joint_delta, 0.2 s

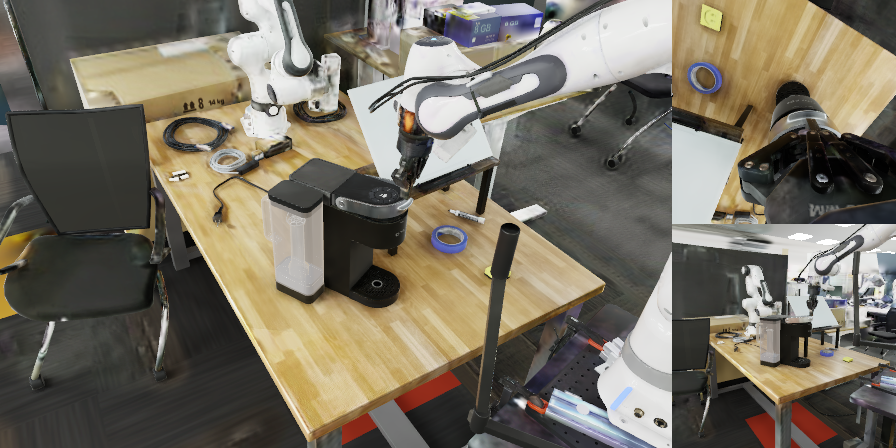R joints 9 2 1 -120 0 127 -5, 558 104 338, 6 3 -100, -25 97 1, 0. Camera -93 885 1017, 60 -53 -61, -66 -75 0

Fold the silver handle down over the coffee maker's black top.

R498491498457496544487500
